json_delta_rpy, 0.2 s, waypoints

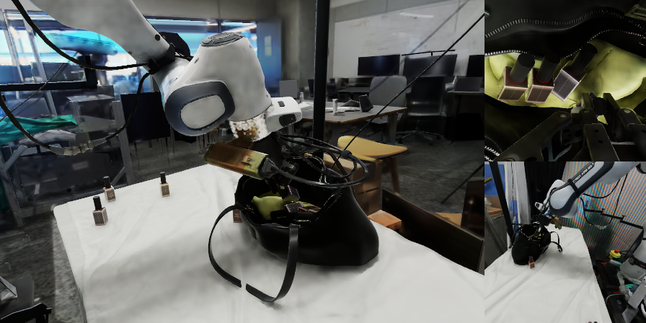R 702 -16 130, 42 11 -90, -23 97 1, 17. Camera 317 -473 397, 51 80 -32, 83 -55 -4

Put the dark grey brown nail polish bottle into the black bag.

{"arm": {"position": {"x": 4.9, "y": -2.0, "z": 1.2}, "rotation": {"roll": 0.0, "pitch": -0.7, "yaw": -0.3}, "grip": 0.00}}
